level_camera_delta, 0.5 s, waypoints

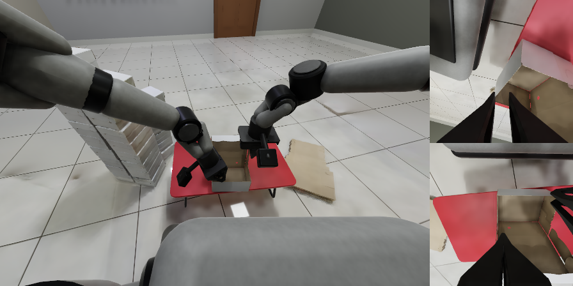R 118 362 306, -1 100 -1, -100 -1 -2, 0. L 22 430 267, 39 92 -4, -36 19 91, 18. Base. Camera 542, 0 71 70, 100 0 0

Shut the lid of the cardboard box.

R486473521501500500500 L487499495491482498501
